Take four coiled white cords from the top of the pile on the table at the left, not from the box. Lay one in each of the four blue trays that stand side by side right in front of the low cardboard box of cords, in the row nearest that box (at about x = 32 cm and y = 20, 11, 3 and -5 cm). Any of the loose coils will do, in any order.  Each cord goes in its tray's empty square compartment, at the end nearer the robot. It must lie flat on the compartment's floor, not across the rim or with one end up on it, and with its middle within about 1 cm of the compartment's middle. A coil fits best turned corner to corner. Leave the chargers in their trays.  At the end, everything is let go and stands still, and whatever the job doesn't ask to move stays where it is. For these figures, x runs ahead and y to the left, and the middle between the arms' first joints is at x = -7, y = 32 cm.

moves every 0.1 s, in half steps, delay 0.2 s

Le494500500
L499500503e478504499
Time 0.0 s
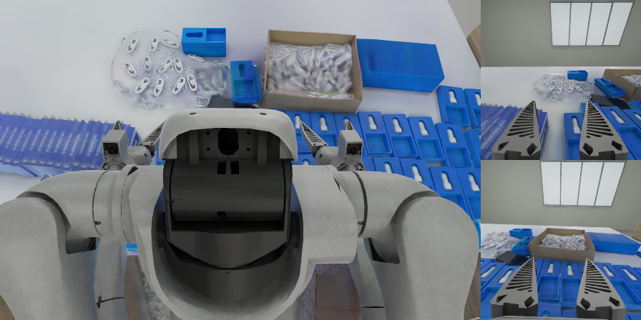C564 R564676364498537593600500502119e545624203 L435676364500537593600500500119e452624202

L496500508501500496500e456508500
L496500512500502494500e433512501
L497500518500504494500e413514506
L497502522501504496500e399512512
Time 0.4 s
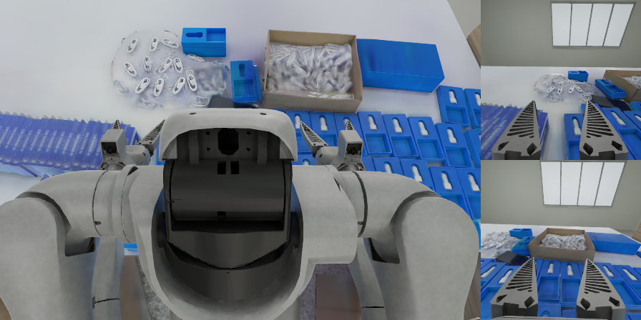C564 R564676364498537593600500502119e545624203 L434676365500536593600499501119e446625202

L497504524499506496500e387510523
L501506527494508496500e380508533
L504506530493508498500e378504547
L507504534494510500500e378500557
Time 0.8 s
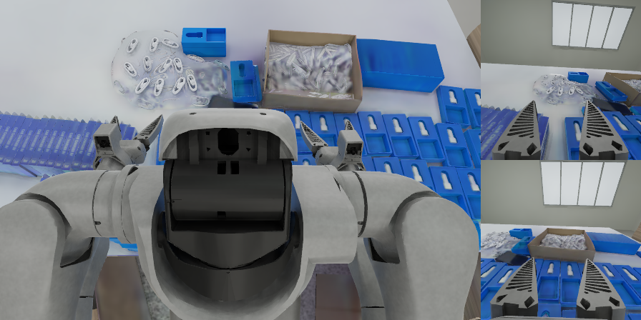C564 R564676364498537593600500502119e545624203 L432676369503537593600494499119e426627206

L508502535492512503500e385492566
L509500535492512507500e393488571
L514498531490510509500e405484576
L515496527490510509500e419480573
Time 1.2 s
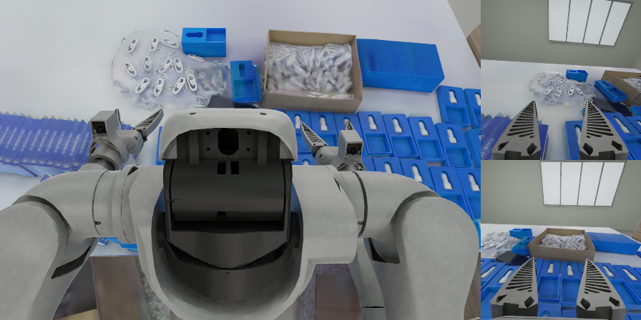C564 R564676364498537593600500502119e545624203 L432677375508542590600493494119e403626216

L516494524492512509500e433478566
L513492521494510508500e449480557
L509496514496506508500e464484544
L507498508497504505500e480490528
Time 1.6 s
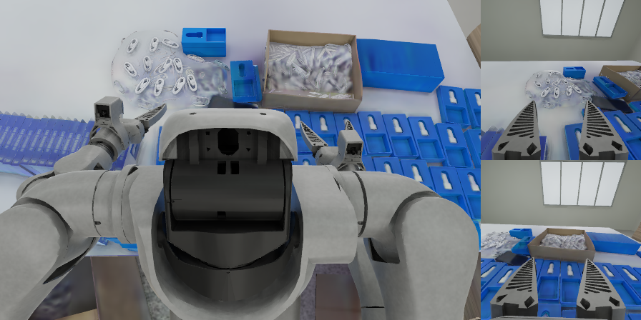C564 R564676364498537593600500502119e545624203 L434676380511548587599498488119e388622229

L503500503e491496511
hold
hold
hold
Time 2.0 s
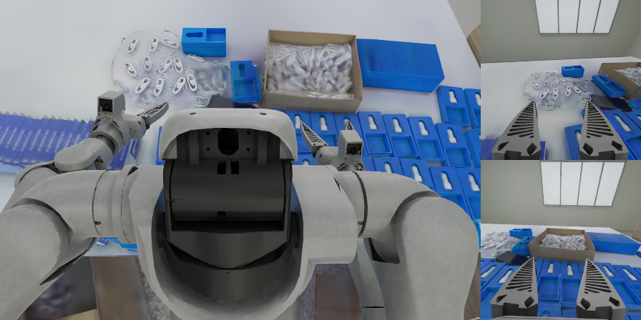C564 R564676364498537593600500502119e545623203 L435675382512549586599500486119e384620235

hold
R518498496500504500500 L497506511496500501494
R533496491500508500500 L499510522492500501494
R568492482500516500500 L497510543491500503488
R597486474500522500500 L495512556487498504488
R616484468500526500500e497480492 L497514566485500505488
